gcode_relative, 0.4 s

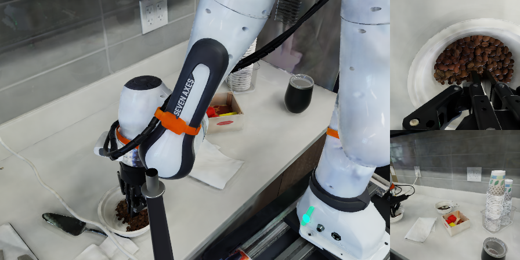R 294 371 42, -1 18 -98, -100 5 2, 8. Camera -197 602 745, 58 -50 -65, -64 -77 2

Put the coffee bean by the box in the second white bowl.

G91 G1 X0.1 Y-0.5 Z0.7 A0.1 B-0.2 C-0.2 S0.4
